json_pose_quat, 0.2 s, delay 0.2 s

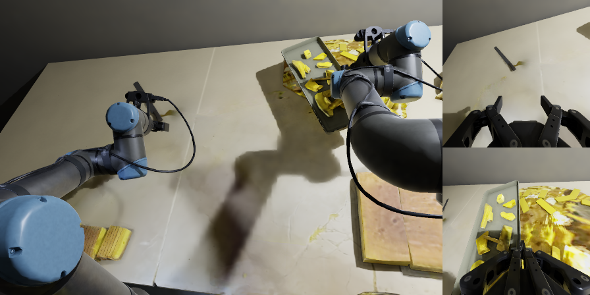R 861 -314 130, 46 42 -79, 35 -90 -27, 5. L 601 338 191, 55 27 -79, 8 -96 -27, 87. Camera 0 -199 937, 54 28 -79, 16 -96 -23
{"right": {"position": [0.861, -0.314, 0.130], "rotation": [0.184, -0.935, -0.135, -0.271], "gripper": 0.005}, "left": {"position": [0.601, 0.338, 0.191], "rotation": [0.144, -0.946, 0.001, -0.290], "gripper": 0.087}}

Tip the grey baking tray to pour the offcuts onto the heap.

{"right": {"position": [0.922, -0.417, 0.154], "rotation": [0.114, -0.933, -0.194, -0.282], "gripper": 0.000}, "left": {"position": [0.601, 0.339, 0.191], "gripper": 0.088}}
